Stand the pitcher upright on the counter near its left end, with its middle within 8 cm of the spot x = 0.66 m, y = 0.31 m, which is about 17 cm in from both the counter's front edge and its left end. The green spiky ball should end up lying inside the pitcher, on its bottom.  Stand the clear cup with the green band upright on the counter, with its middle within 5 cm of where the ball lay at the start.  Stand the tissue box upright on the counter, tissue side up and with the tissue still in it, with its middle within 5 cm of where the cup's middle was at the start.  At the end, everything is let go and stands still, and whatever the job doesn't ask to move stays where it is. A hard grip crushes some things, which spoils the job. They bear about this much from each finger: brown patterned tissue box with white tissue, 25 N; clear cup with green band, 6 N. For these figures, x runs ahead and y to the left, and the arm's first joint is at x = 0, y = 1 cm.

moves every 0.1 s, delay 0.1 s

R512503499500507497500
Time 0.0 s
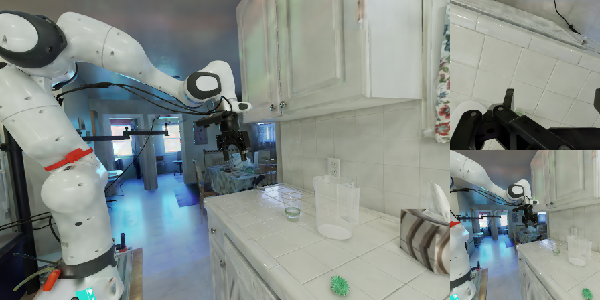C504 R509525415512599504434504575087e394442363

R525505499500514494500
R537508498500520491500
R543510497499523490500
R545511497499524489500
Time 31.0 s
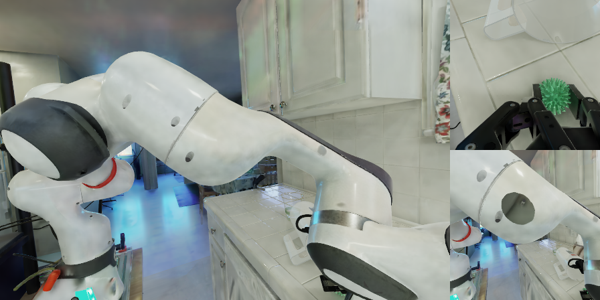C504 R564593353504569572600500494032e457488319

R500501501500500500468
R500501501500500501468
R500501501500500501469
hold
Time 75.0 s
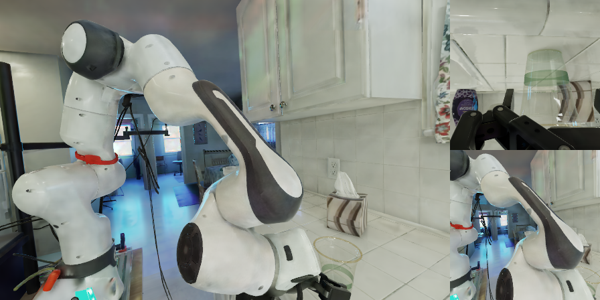C504 R551577346574550544451495587087e441452358

R491424499511505510500
R497428503512506511500
R509448512512507512500
R520468520512507513500
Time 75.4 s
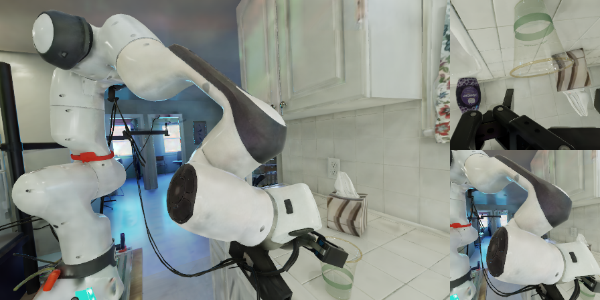C504 R551554347573550548457480588087e429446361

R526485523510506512500
R536496524509505512460
R542500523509505512460
R548502522509505512460
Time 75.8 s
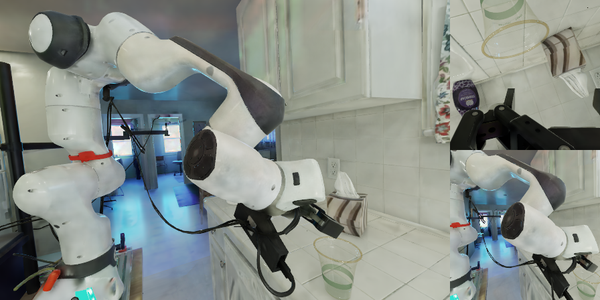C504 R557547356570550550464465586076e426445363

R541506514506504510460
R543507514506505510468
R545507515507505511478
R549505519508506511487
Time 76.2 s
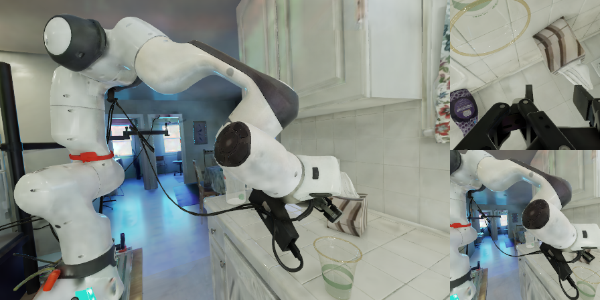C504 R565546363568551552470455584045e431447364

R542505514506504509500
R544506516506505509500
R546507517507505510500
R550507520508506511500
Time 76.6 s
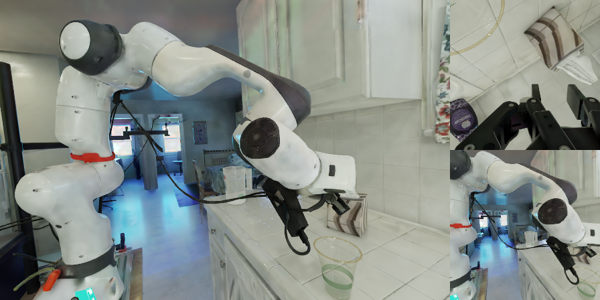C504 R575545370566551555478444580036e438450365

R542508514506505509500
R544510516506505510500
R546512517507506510500
R550512520509506511500
